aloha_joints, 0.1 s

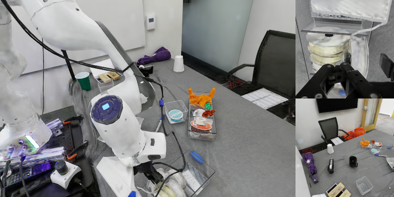R joints -30 27 -19 -127 50 154 -107, 371 -425 93, 24 1 -97, -24 97 -5, 49. Camera 252 -727 635, 33 75 -57, 89 -44 -7
[-0.530, 0.468, -0.328, -2.218, 0.869, 2.681, -1.870, 0.59]

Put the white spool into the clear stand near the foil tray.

[-0.540, 0.500, -0.319, -2.183, 0.878, 2.678, -1.878, 0.59]
